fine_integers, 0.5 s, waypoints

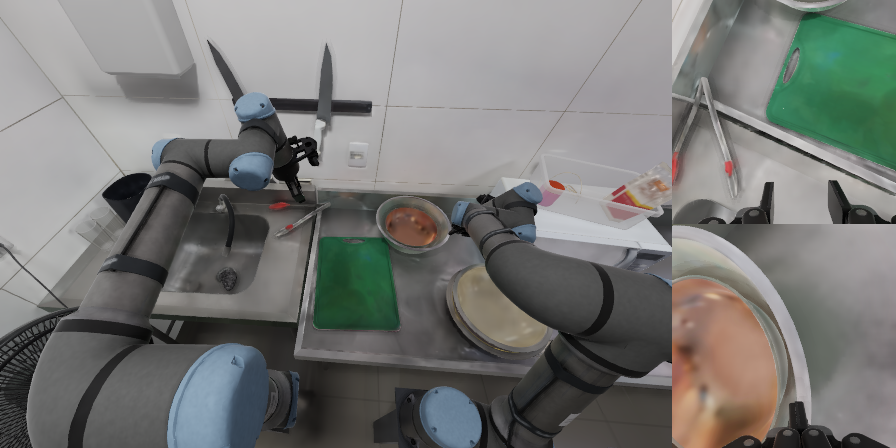R 607 -443 151, 21 38 -90, -45 -78 -44, 0. L 504 130 408, 23 -16 -96, -90 -42 -14, 40. Camera -65 -21 938, 65 4 -76, 7 -100 0
60736,-44280,15090,-26065,6959,-1539,21,50429,13020,40825,25972,-16848,4387,4020

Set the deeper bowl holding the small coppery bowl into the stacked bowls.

61346,-42459,10833,-26067,7042,-1570,3374,50444,13010,40804,25973,-16821,4387,4017
